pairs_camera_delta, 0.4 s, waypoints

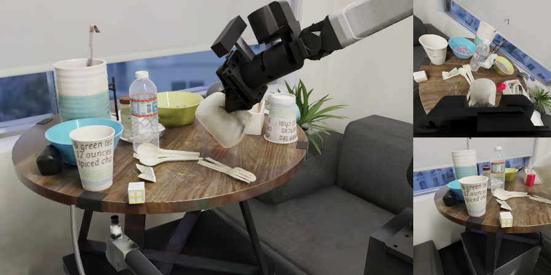R 53 -66 883, -65 25 72, 41 -68 61, 19. Camera 405, 0 -93 -36

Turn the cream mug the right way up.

position x=+18 y=-46 z=-47 rotation rx=+19.4 ry=+5.5 rz=-30.1 grip=-19
